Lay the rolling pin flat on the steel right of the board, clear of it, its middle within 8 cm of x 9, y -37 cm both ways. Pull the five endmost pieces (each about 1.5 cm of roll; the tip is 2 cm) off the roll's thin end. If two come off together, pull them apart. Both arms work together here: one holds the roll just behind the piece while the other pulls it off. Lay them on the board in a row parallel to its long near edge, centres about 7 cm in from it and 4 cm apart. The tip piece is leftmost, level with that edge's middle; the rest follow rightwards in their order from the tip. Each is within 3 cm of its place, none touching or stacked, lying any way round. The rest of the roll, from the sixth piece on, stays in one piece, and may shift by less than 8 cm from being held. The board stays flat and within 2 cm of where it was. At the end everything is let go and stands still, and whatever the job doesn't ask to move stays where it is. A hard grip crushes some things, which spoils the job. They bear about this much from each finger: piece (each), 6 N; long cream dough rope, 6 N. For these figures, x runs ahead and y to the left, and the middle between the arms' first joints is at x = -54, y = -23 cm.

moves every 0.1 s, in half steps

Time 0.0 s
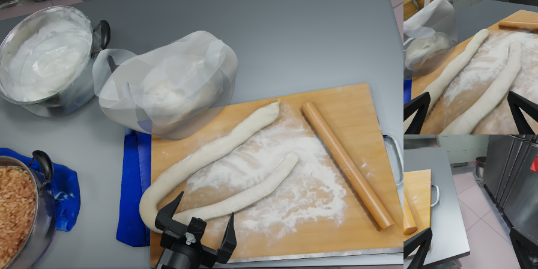C563 R567663258523536590597500476099e551675143 L459665284525539589588530463100e407671180

R481496517492490500460 L519496512492504500460
R462496532481480498460 L539488526485510499460
R439478562477464497471 L569472549480516494460
R426478577470456497492 L587472562472520494478
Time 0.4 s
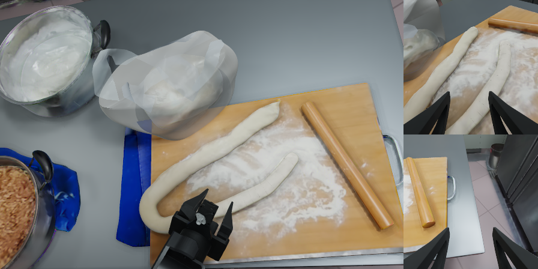C563 R557662265506551586600497494055e556673154 L467664289532551580584522451046e410671191

R423482584468456493500 L596478566470520495494
R421492582464454496500 L597486563470520495500
R420516581464456496500 L594512558470520495500
R427534581466460494500 L588532557470518497500
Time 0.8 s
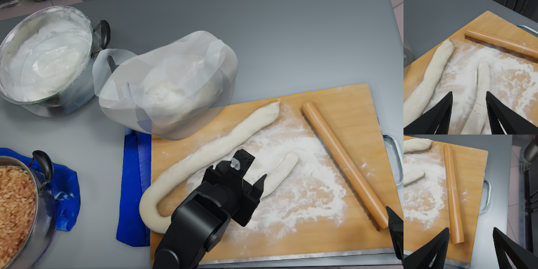C563 R540661280483570570596495528055e563667179 L485663300545564562577508436043e421666211

R438558558471472499500 L567552542475512500500
R453564544480482501500 L551556531484508500500
R464558521484488502500e505484528 L535546516488506501500
R473544515486492501500e509484522 L526530512490504500500
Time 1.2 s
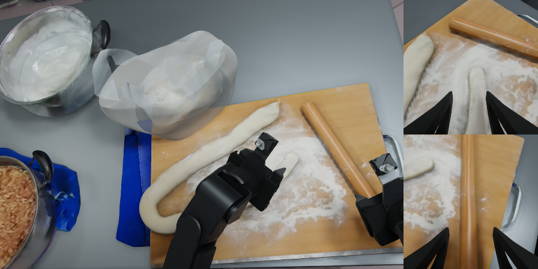C563 R531671288475578557592499540055e564662189 L492673304547571552573501432043e425664218

R488514511496494499500 L523504509
R503504505 L518494506
R506506499 L515492503
R504506499 L515492503
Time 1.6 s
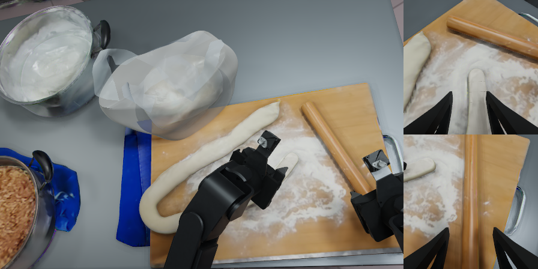C563 R531671289475578557591499541055e564661191 L492674305548572551573500432043e426663219

R502506500 L515492503
R502506500 L511492504
R502504500 L505496503
hold
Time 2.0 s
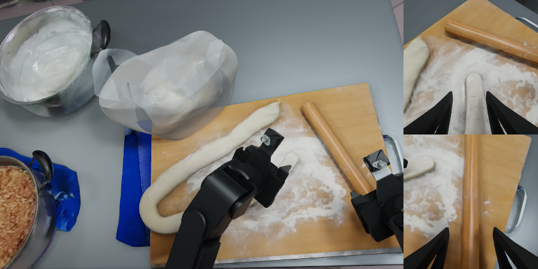C563 R531672289475579556591500541055e565661191 L494673305549571551572500431043e427663220

hold
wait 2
R500510498 L509510496500492500500
R499520494 L517520494500486500500
R498532492498502499500 L520534487500492500500
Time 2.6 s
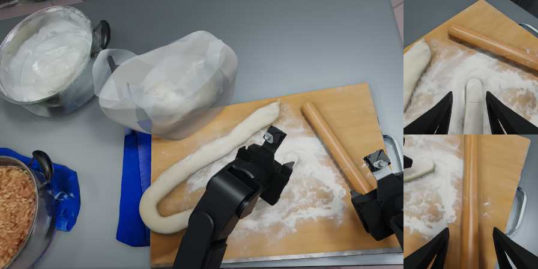C563 R531672289474578557591500541055e565661190 L497672307547569555576499435043e430664220

R498542490 L513544485
R496544491 L491556488495496505500
R499536494 L487554489495498505500
R499526496 L491538490
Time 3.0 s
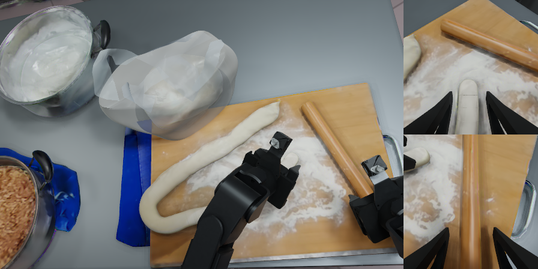C563 R531678289475578557591500541055e564662189 L498677306547569555577499436043e431665218

R501522494 L491534490
R499516494 L489528490
R499514494 L489526490497498505500
R499510494 L489522490
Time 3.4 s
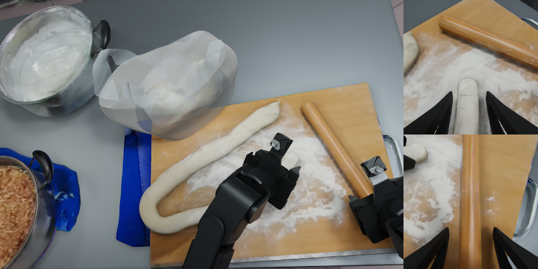C563 R531679289475578557591500541055e564662189 L498679306547569555577499436043e431665218

R499510494 L489522490
R499508494 L491522490
R499508494 L489522490
R499506496 L492514494
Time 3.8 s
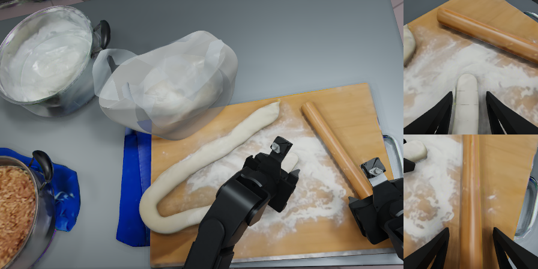C563 R531680289475579556591500541055e564662188 L498681305546570554577499436043e431665217

L496506499
L496502501
hold
hold
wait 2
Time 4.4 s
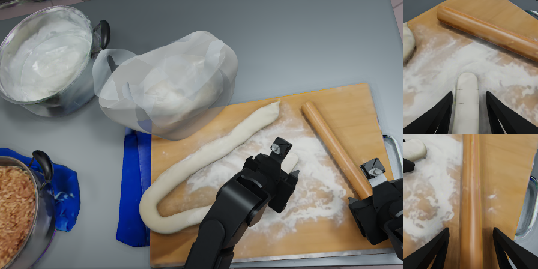C563 R531680288475579556591500541055e564662188 L497681305546570554577499436043e431665217

R498500499500500500485
R498500499500500500485
R498500499500500502465
R498498500500500502474
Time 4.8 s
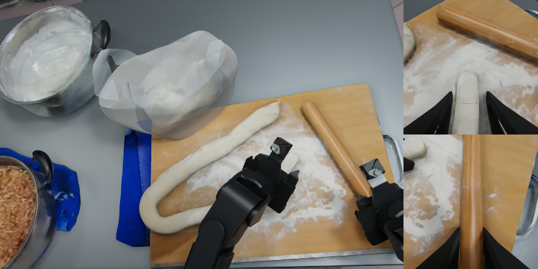C563 R531681288475579556591500541026e564663188 L497681305546570554577499436043e431665216

R498498500500500500487
R500498500500500500488
R498498500502500501488
R498498500502500501488
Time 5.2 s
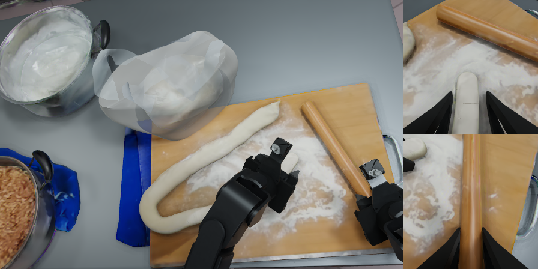C563 R531681288475579556591500541026e564663188 L497681305546570554577499436043e431665216

R500476500
R502456501
R537446508502514501490
R574444517504528501490
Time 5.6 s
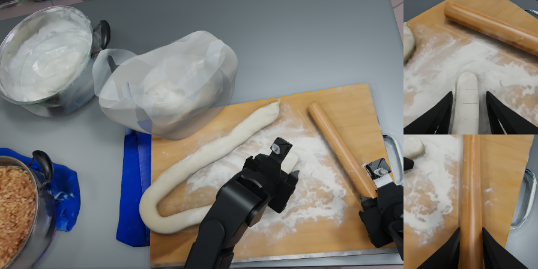C563 R534678287478581554594502535026e565663188 L497681305546570554577499436043e431665216

R598452522506532499490
R606466522505534497490
R603490517503534497490
R598506516504532499490e528490495
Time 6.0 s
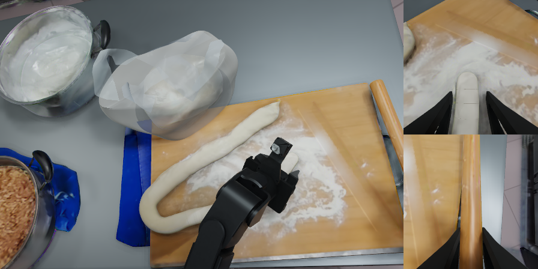C563 R553675289493580560599500512026e568662187 L497681305546570554577499436043e431665216

R564530511502520500490e521494493
R534548506500508498490
R507546503
R500542498
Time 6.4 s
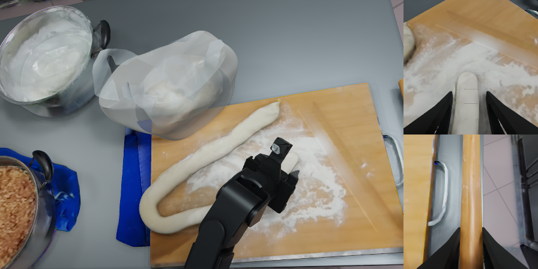C563 R561681291497579561600500505026e570661185 L497681305546570554577499436043e431665216

R498528499
R497518503
R497506505
R495504503
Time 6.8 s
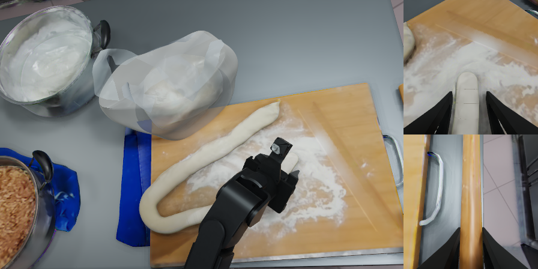C563 R561685290497580560600500504026e570662184 L497681305546570554577499436043e431665216

R493500504
R495500503
R495500503
R495500503
R495500503
R495498503
hold
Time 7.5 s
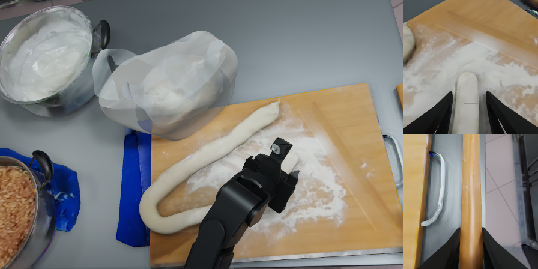C563 R561685291497580560600500505025e570662184 L497681305546570554577499436043e431665216

hold
hold
hold
R500500500500500500514 L498498499500504500500
R500500500500500500505 L495496497500508500500
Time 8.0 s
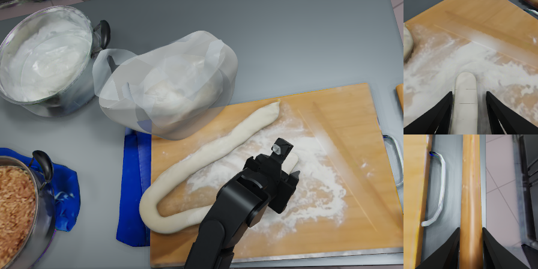C563 R561685291497580560600500505030e570662184 L498681304547570554576499435043e430665216

L494496499
L489496505
R500500500500500500521 L493496504
R500500500500500500521 L495496503
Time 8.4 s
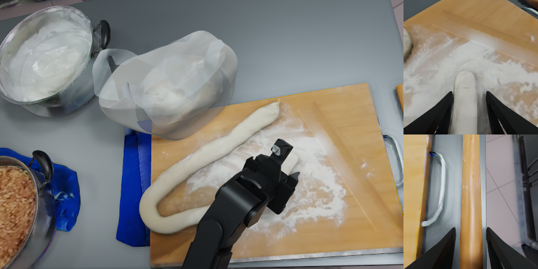C563 R561685291497580560600500505044e570662184 L497681304547570553575499434043e430665217

R500500500500500500512 L495496503
L497496503
L500496502
L500496502
L500496502
R499488506 L500496502
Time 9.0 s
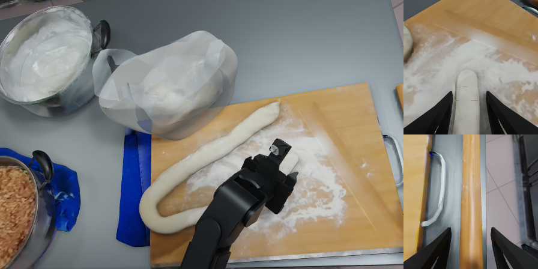C563 R561685290497580560600500505050e570662185 L497681304547570553575499434043e429665217

R499476513
R499456523 L500498500500500500481
R499442529 L500498500500500500481
R493436522501500504500 L500498500500500500484
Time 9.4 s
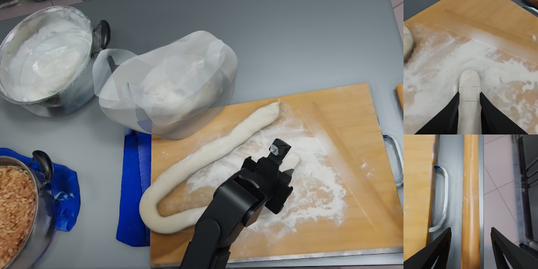C563 R560679293498581559600500505050e569660189 L497681304547570553575499434022e429665217

R485436514499500506500 L502498500500500500495
R439440512497502530500
R400446513492504551500
R379456516491504558500 L502496500501500498500
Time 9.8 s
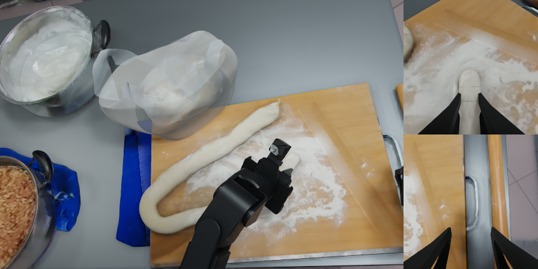C563 R546670295479582553597524502050e562659195 L497681304547570553575499434019e429665217

R382464514489504558500 L502492500503500497500
R389476510485506557500e454494529 L500484500502500489500
R392484511483506558500e463492525 L502476500500500482500
R394492513482502554500 L498472500493500471500
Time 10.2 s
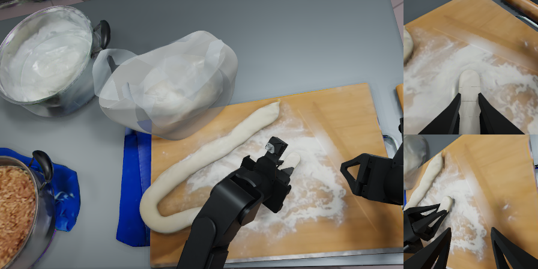C563 R523666296448572546579561493050e550659201 L498679304555567551574490433019e429665216

R384494515481504560500 L497474497484502461500
R404508521483504551500 L490482500481500461500
R436522525487504542500e490488517 L490492502475502463500
R473528523488504528500e526486514 L492504502477502471500
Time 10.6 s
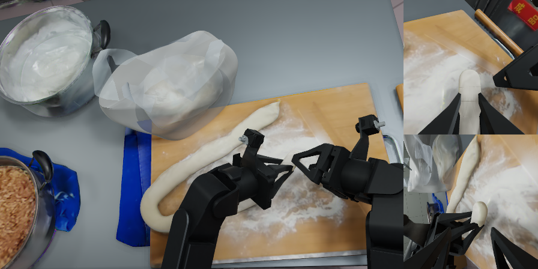C563 R503666301426552542551585485050e540659204 L498673303574554540564461434019e428666215

R503538514489500507500 L491508506480500478500
R509520510495502505500 L497502505489500486500
R510508506 L500502508
R509500502 L504496507
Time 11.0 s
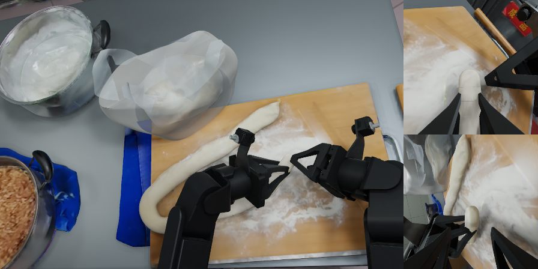C563 R502670302425552541549585482050e542657205 L496675302578551536561451437019e428666215

R509498502 L503494505
R509498502 L503494505
R507498503 L504494507
R509500502 L503494505
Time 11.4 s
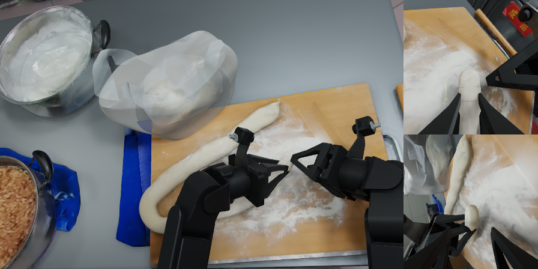C563 R503669302425551541549586482050e542657205 L496675303578551536561451437019e428666215

R507500503 L503496503
R506502501 L502496501
L502496501
hold
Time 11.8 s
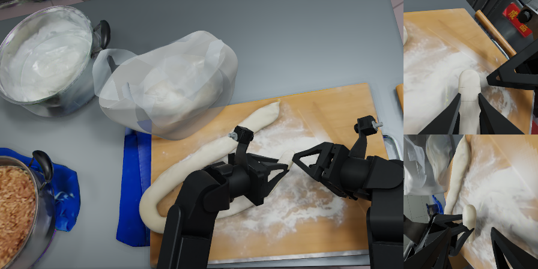C563 R503669302425552541549585482050e542657206 L496674303578551537561451437019e428666215

hold
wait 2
R490506511499496502500
R478510520496494507500
R471518525495498505500
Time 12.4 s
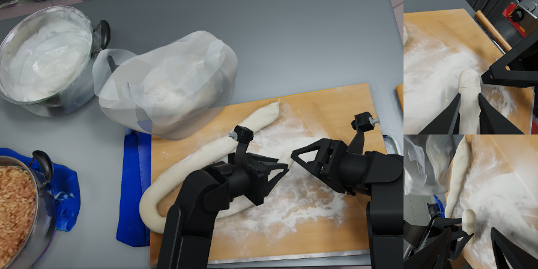C563 R503671305423550540547586482050e543655208 L496674303578551537561451437019e428666216

R463522525e509474529
R456520514e509478522
R472522505496494493500
R495512503
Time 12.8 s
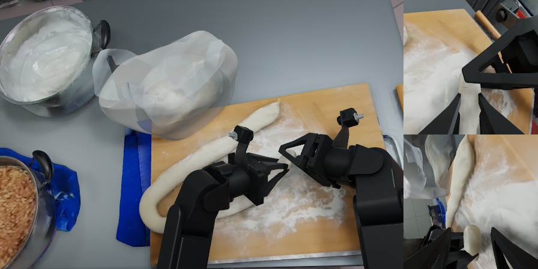C563 R497673308422549539546587481050e544652212 L496674303578551537561451437019e428666216

R496506501
R496502501
R496500501
R496500501
R496500499
R496500499
R496498499
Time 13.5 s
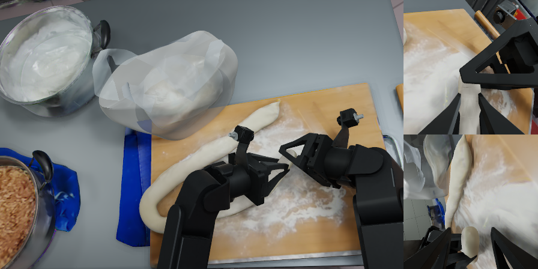C563 R497674308422549539546587481050e544651212 L496674303578551536561451437019e429666216

R494498499504498499467
R494498501505496497467
R496500499503496497474
R498500500502498500494
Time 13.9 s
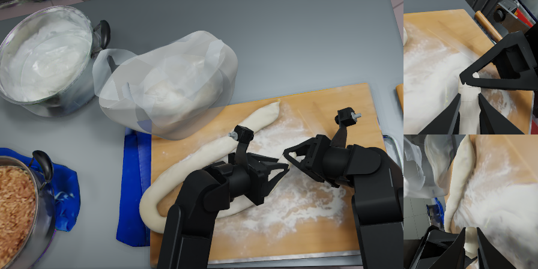C563 R497673308422549539547587484012e544651212 L496674304578551537561451437019e429666216

R500500500
hold
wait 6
R500502500500500500506
R500502500500500500506
